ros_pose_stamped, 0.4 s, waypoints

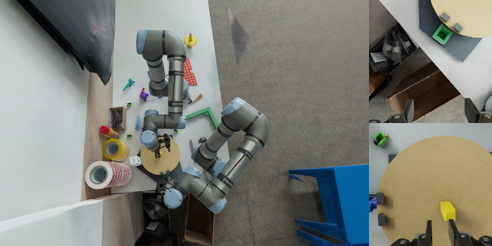R 304 19 180, -1 5 -100, 15 99 5, 24. L 297 299 272, 0 -1 -100, -87 -50 1, 66. Camera 219 244 1429, -11 -24 -96, -91 42 0
right_pose: {position: {x: 0.3036, y: 0.0192, z: 0.1797}, orientation: {x: -0.076, y: -0.997, z: -0.024, w: 0.005}}
right_gripper: {position: 0.0244}
left_pose: {position: {x: 0.2968, y: 0.2991, z: 0.2717}, orientation: {x: 0.866, y: -0.500, z: 0.000, w: 0.003}}
left_gripper: {position: 0.0663}

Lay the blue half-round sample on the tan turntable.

right_pose: {position: {x: 0.3008, y: -0.0119, z: 0.1929}, orientation: {x: -0.076, y: -0.996, z: -0.039, w: 0.006}}
right_gripper: {position: 0.0252}
left_pose: {position: {x: 0.2966, y: 0.2989, z: 0.2716}, orientation: {x: 0.866, y: -0.500, z: 0.000, w: 0.003}}
